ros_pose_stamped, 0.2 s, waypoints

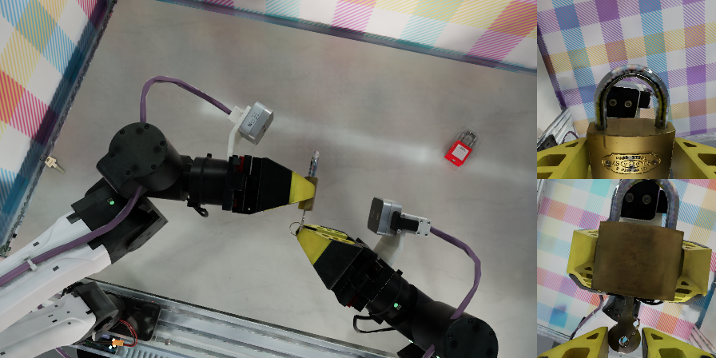R 196 -20 332, 35 91 21, 33 8 -94, 19. L 246 -5 342, 12 -99 1, -18 -2 98, 47. Camera 142 16 748, 26 6 -96, 23 -97 1
right_pose: {position: {x: 0.1959, y: -0.0204, z: 0.3317}, orientation: {x: -0.629, y: 0.028, z: -0.250, w: 0.735}}
right_gripper: {position: 0.0187}
left_pose: {position: {x: 0.2464, y: -0.0048, z: 0.3416}, orientation: {x: 0.704, y: -0.022, z: 0.108, w: 0.701}}
left_gripper: {position: 0.0474}

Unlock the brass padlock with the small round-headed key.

right_pose: {position: {x: 0.1931, y: -0.0169, z: 0.3277}, orientation: {x: -0.612, y: 0.029, z: -0.228, w: 0.756}}
right_gripper: {position: 0.0000}
left_pose: {position: {x: 0.2514, y: -0.0031, z: 0.3418}, orientation: {x: 0.705, y: -0.019, z: 0.113, w: 0.700}}
left_gripper: {position: 0.0027}
